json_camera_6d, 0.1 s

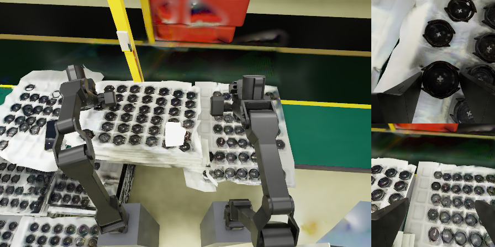R 167 -76 731, -5 -30 95, 100 -2 4, 86. L -382 -81 912, -8 10 99, 98 -16 10, 43. Camera 848, 1 -53 -85
{"right": {"position": [0.167, -0.076, 0.731], "rotation": [-0.004, -0.953, -0.304, 0.999, -0.018, 0.044], "gripper": 0.086}, "left": {"position": [-0.382, -0.081, 0.912], "rotation": [-0.169, -0.982, 0.082, 0.982, -0.160, 0.098], "gripper": 0.043}}

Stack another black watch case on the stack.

{"right": {"position": [0.167, -0.076, 0.731], "rotation": [-0.005, -0.953, -0.304, 0.999, -0.019, 0.044], "gripper": 0.086}, "left": {"position": [-0.392, -0.048, 0.881], "rotation": [-0.165, -0.983, 0.083, 0.983, -0.157, 0.100], "gripper": 0.036}}
